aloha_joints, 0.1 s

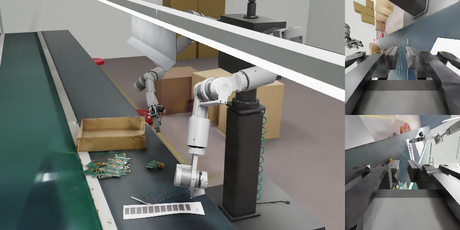R joints 117 -54 -125 -93 93 43 -123, 370 -105 168, 14 85 -51, 41 42 81, 18. L joints 8 62 98 -65 113 82 -113, 364 307 60, -20 -81 -55, -8 57 -81, 18. Camera 934 1677 917, -32 -88 -34, -94 34 0
[0.132, 1.082, 1.717, -1.141, 1.971, 1.438, -1.964, 0.24, 2.036, -0.937, -2.177, -1.616, 1.619, 0.757, -2.145, 0.25]

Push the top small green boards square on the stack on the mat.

[0.112, 1.075, 1.727, -1.160, 1.979, 1.441, -1.960, 0.78, 2.040, -0.929, -2.174, -1.618, 1.630, 0.770, -2.141, 0.27]
